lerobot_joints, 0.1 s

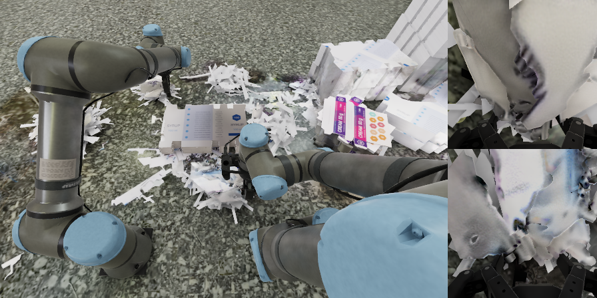R joints 103 -101 153 -141 -91 -77, 220 -108 7, 0 0 -100, 100 -1 0, 88. L joints 78 -41 67 -116 -92 -110, 780 258 4, -1 0 -100, 99 14 -1, 88. Camera -117 -14 744, 57 -1 -82, -2 -100 0
{"right_j1.pos": 102.9, "right_j2.pos": -101.0, "right_j3.pos": 153.4, "right_j4.pos": -141.1, "right_j5.pos": -91.1, "right_j6.pos": -77.0, "right_grip.pos": 100, "left_j1.pos": 78.1, "left_j2.pos": -40.6, "left_j3.pos": 67.1, "left_j4.pos": -115.6, "left_j5.pos": -91.7, "left_j6.pos": -110.2, "left_grip.pos": 100}

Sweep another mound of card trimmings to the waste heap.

{"right_j1.pos": 106.4, "right_j2.pos": -98.8, "right_j3.pos": 151.8, "right_j4.pos": -141.7, "right_j5.pos": -90.9, "right_j6.pos": -73.5, "right_grip.pos": 100, "left_j1.pos": 79.4, "left_j2.pos": -41.1, "left_j3.pos": 67.8, "left_j4.pos": -115.9, "left_j5.pos": -91.6, "left_j6.pos": -109.0, "left_grip.pos": 100}
